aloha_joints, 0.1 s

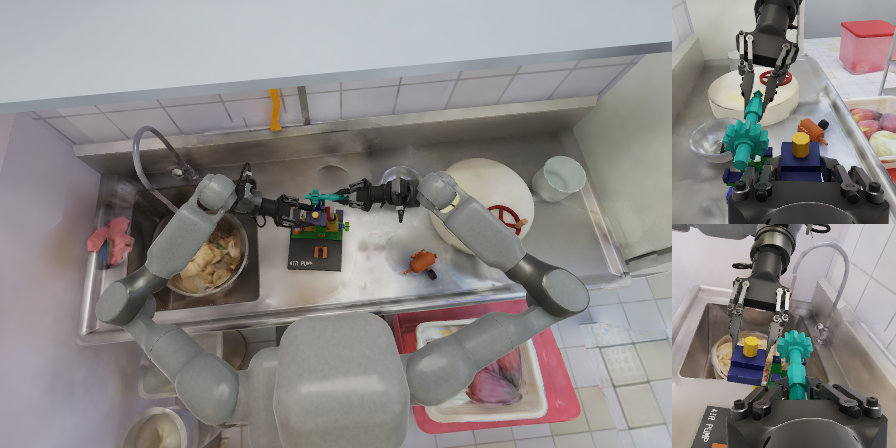R joints 29 20 -61 104 59 -11 -47, 496 -67 343, 23 85 -48, 96 -12 24, 20. L joints -11 -41 37 -94 -47 25 65, 447 4 320, -11 -85 -51, -99 13 0, 44. Camera 75 -44 1285, 34 -2 -94, -10 -100 -2
[-0.195, -0.712, 0.643, -1.642, -0.822, 0.433, 1.136, 0.49, 0.506, 0.353, -1.056, 1.816, 1.033, -0.191, -0.813, 0.22]

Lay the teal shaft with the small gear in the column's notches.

[-0.201, -0.711, 0.651, -1.641, -0.828, 0.430, 1.133, 0.00, 0.496, 0.353, -1.064, 1.815, 1.029, -0.185, -0.810, 0.00]
